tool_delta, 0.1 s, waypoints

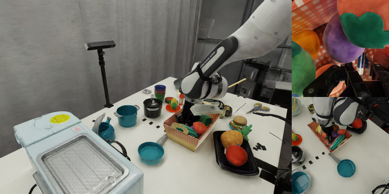R 197 529 662, -15 99 -8, -92 -17 -36, 30. Camera 563, 0 46 89, 100 -1 0

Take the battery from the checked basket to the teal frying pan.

R491505511498498502499
